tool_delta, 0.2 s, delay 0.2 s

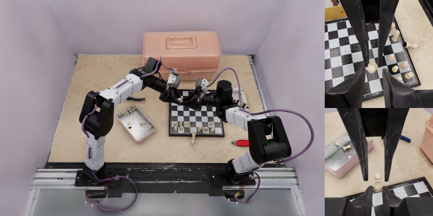R 100 801 486, -95 17 26, 26 1 97, 14. L 75 790 491, 89 38 -24, -26 -2 -97, 27. Camera 956, 0 87 49, 100 0 0

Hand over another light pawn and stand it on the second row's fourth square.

R500500500500500500486 L508496499501502503499
